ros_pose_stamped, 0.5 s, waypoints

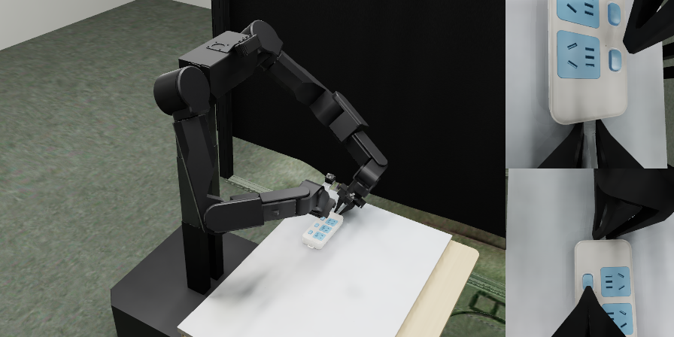R 466 42 55, 2 51 -86, 100 -7 -1, 0. L 489 115 16, -40 -44 -80, -90 5 42, 11. Base. Camera 1011 -1289 1209, -43 70 -56, 85 52 0
right_pose: {position: {x: 0.4662, y: 0.0422, z: 0.0550}, orientation: {x: -0.706, y: -0.657, z: -0.189, w: 0.184}}
right_gripper: {position: 0.0000}
left_pose: {position: {x: 0.4894, y: 0.1152, z: 0.0164}, orientation: {x: 0.689, y: -0.653, z: 0.007, w: 0.313}}
left_gripper: {position: 0.0106}
base: {forward: 0.0000, left: 0.0000, turn_left: 0.000}

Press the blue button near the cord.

right_pose: {position: {x: 0.4684, y: 0.0408, z: 0.0466}, orientation: {x: -0.709, y: -0.655, z: -0.188, w: 0.181}}
left_gripper: {position: 0.0000}
